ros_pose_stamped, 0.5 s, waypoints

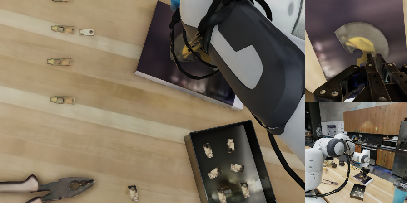R 597 -103 34, 1 1 -100, 83 -56 0, 11. Camera 297 206 695, 27 -27 -92, -7 -96 26
pose: {position: {x: 0.5973, y: -0.1031, z: 0.0344}, orientation: {x: -0.884, y: -0.468, z: -0.005, w: 0.002}}
gripper: {position: 0.0112}

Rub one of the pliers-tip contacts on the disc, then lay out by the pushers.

pose: {position: {x: 0.5961, y: -0.0720, z: 0.0314}, orientation: {x: -0.535, y: -0.845, z: 0.000, w: -0.001}}
gripper: {position: 0.0000}
